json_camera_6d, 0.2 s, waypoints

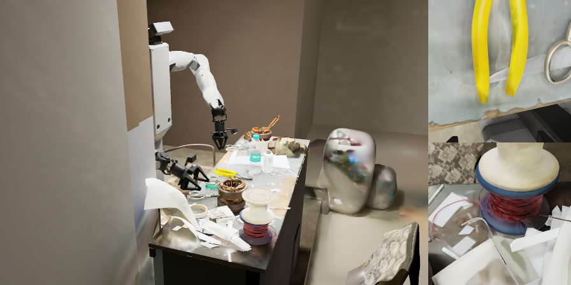R -49 181 1673, 87 46 -18, -36 34 -87, 89. L 39 28 2191, 7 100 7, -43 9 -90, 44. Camera 928, 0 -94 -34
{"right": {"position": [-0.049, 0.181, 1.673], "rotation": [0.335, -0.824, -0.457, -0.361, 0.335, -0.870], "gripper": 0.089}, "left": {"position": [0.039, 0.028, 2.191], "rotation": [0.901, -0.033, -0.432, -0.428, 0.089, -0.899], "gripper": 0.044}}

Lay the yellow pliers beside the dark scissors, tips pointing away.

{"done": true}
